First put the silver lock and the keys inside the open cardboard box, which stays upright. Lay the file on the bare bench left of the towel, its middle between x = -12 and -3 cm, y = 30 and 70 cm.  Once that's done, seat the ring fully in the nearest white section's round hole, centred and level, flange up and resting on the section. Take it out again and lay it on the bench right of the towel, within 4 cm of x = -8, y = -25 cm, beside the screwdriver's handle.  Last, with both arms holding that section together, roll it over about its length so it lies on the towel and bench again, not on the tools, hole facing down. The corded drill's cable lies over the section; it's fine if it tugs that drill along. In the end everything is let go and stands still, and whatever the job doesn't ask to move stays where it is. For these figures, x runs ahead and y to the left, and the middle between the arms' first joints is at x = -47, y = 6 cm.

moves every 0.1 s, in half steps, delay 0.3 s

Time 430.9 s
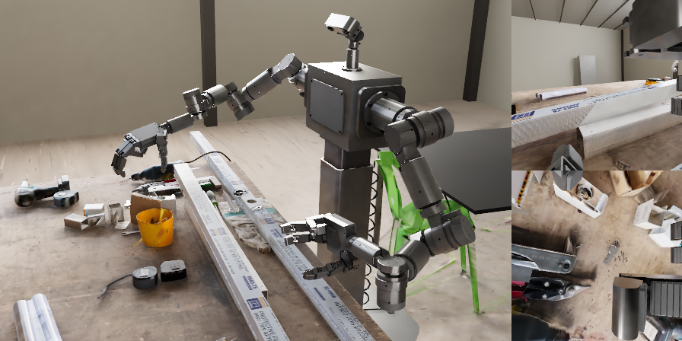C519 R401673750506599491600495506123e478627842 L529678594412537469457468585129e615670593

R506506496
R503504497
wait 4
R494510500500500500484
R487520502500502500484
R485524501499502502508
R487524500
R487526502499502502500
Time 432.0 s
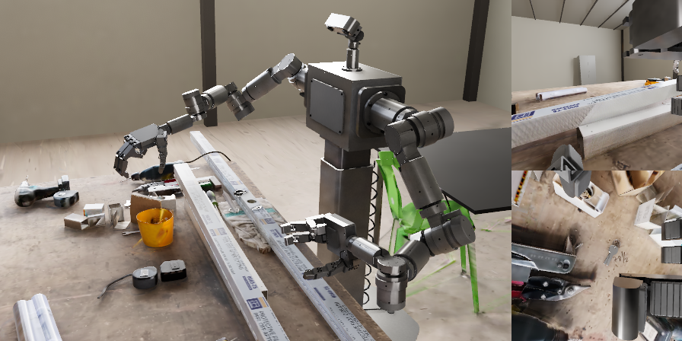C519 R401675750505599492600495507103e478628842 L529678594412537469457468585129e615670593

R485524501
R487526502501502503500
R489520500
R489520500500502500487
R487522500499502502487
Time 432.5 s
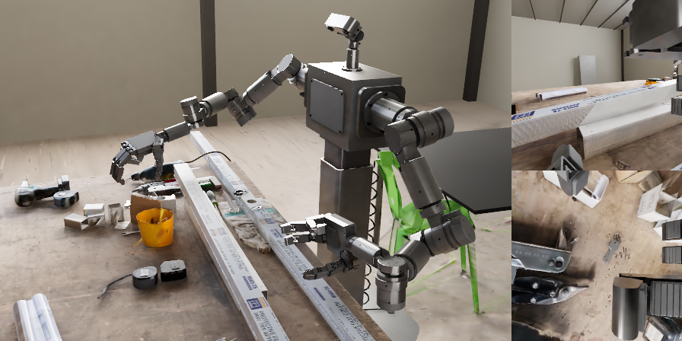C519 R397682750503600491600497505106e479634839 L529678594412537469457468585129e615670593

R487526502499502502506
R487526502e505514485
R485524501499502502500
R485524501
R487526500501502503500
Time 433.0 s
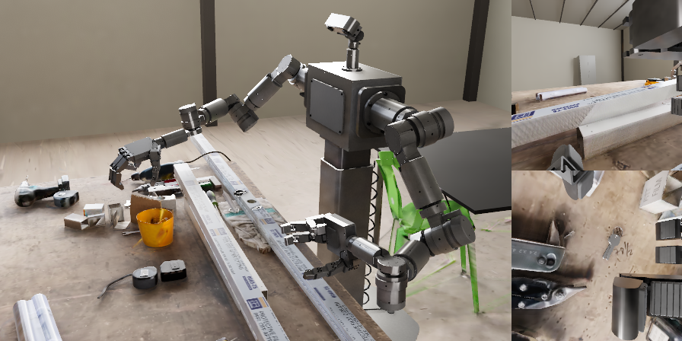C519 R394688751502600491600498503092e481639835 L529678594412537469457468585129e615670593

R489520500
R490520499499502502481
R487520500499502502481
R489520500499502502510
R489518500
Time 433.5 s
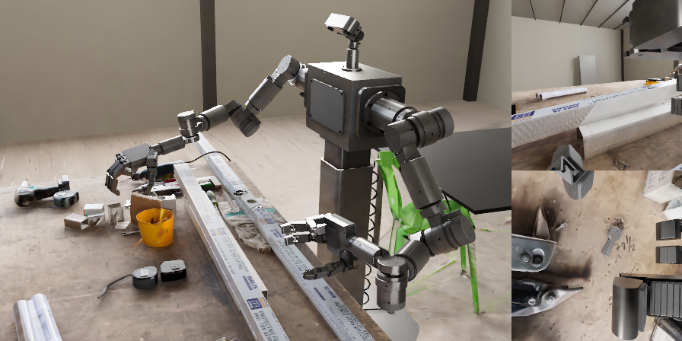C519 R390693751500600492600501502079e483644830 L529678594412537469457468585129e615670593

R492518499501502503500
R492514499
R494514500
R494512500499502502500
R494510500
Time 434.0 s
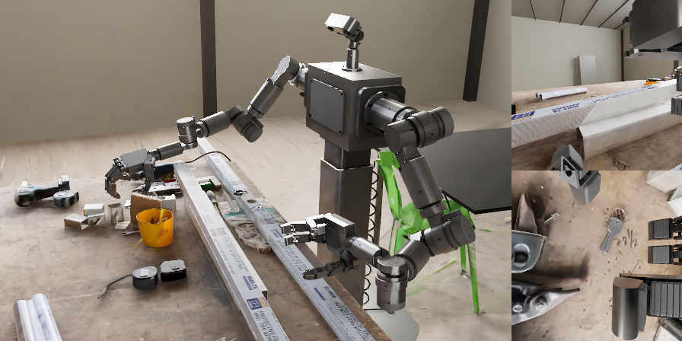C519 R387698751498600492600502500072e485649825 L529678594412537469457468585129e615670593

R496510499
R496510499
R496506501499502502500
R496506501501502503471
R496508499501502503471
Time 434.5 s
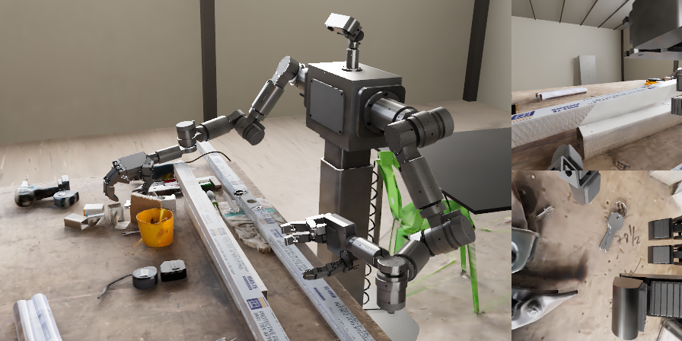C519 R385701751496600491600503499072e488652821 L529678594412537469457468585129e615670593

R496506499499504504513
R497504497
R498506499e506504489
R497504501501502503500
R497504501
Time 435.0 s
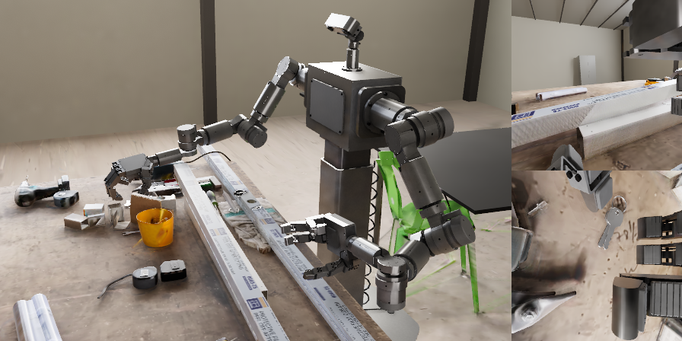C519 R384703752494599491600506496042e491655816 L529678594412537469457468585129e615670593

R499504497
R496504499499502502500
R496504501
R499504497501502503500
R498504499
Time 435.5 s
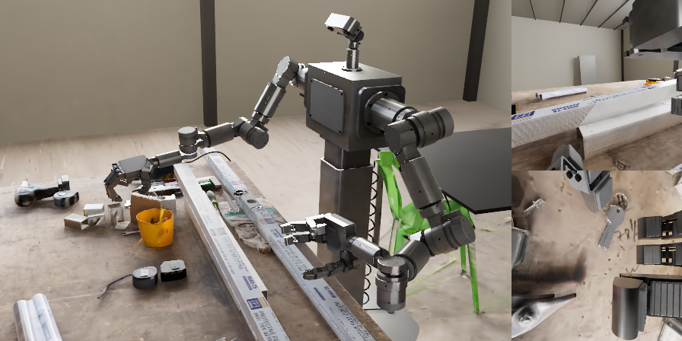C519 R383703752492599492600508495042e493656812 L529678594412537469457468585129e615670593

R498504499501502503500
R497504501
R495504502501502503500
hold
hold
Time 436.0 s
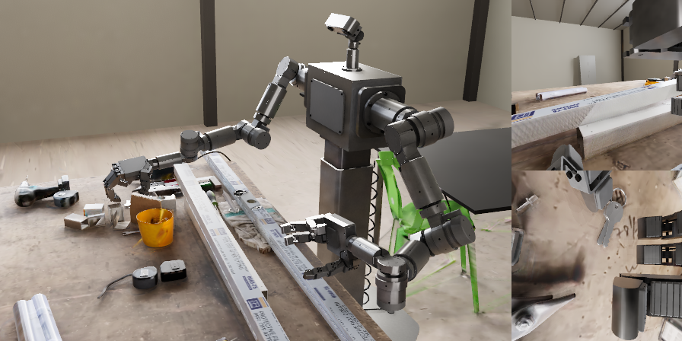C519 R382704752490599491599509492042e495657808 L529678594412537469457468585129e615670593

hold
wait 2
R499502502
R501506504
R501508504
R499508504
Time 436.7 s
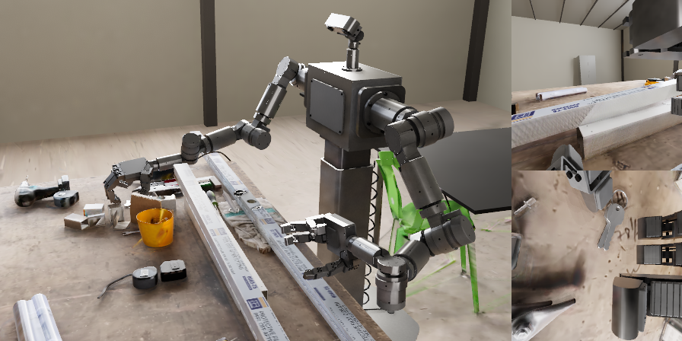C519 R382705751490599491599509492042e494657808 L529678594412537469457468585129e615670593

R499504504
R499504504
R500506500
hold
R500502500
